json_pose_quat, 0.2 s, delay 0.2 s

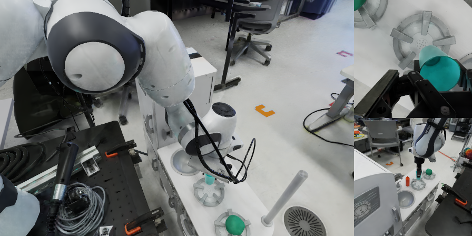R 606 12 131, -1 0 -100, -66 75 1, 47. Camera 320 -346 865, 27 67 -70, 93 -37 0
{"arm": {"position": [0.606, 0.012, 0.131], "rotation": [0.003, 0.353, -0.936, -0.002], "gripper": 0.047}}

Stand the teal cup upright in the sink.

{"arm": {"position": [0.608, 0.012, 0.131], "rotation": [0.003, 0.353, -0.936, -0.001], "gripper": 0.007}}
